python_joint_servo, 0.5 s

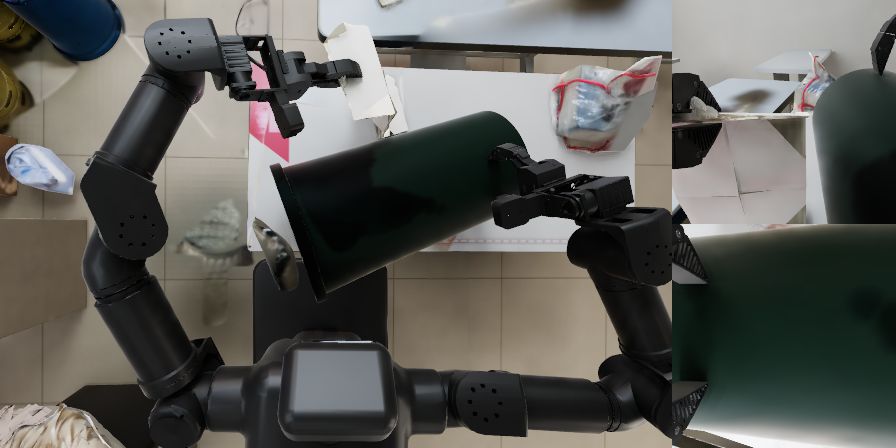R joints -72 -96 58 -124 -9 11 85, 403 -382 1011, 23 8 -97, 92 32 24, 89. L joints 67 161 49 -49 21 -51 -8, 606 -54 1060, 28 -86 -43, -13 41 -90, 10. Camera 296 21 1754, 0 -6 -100, 1 -100 6
right.servo_j([-1.249, -1.684, 1.017, -2.161, -0.152, 0.195, 1.475])
right.gripper.move(0.089)
left.servo_j([1.177, 2.804, 0.857, -0.861, 0.363, -0.886, -0.143])
left.gripper.move(0.010)

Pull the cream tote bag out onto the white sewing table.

right.servo_j([-1.247, -1.681, 1.019, -2.161, -0.152, 0.198, 1.478])
right.gripper.move(0.086)
left.servo_j([1.250, 2.726, 0.891, -0.844, 0.202, -0.948, -0.082])
left.gripper.move(0.000)
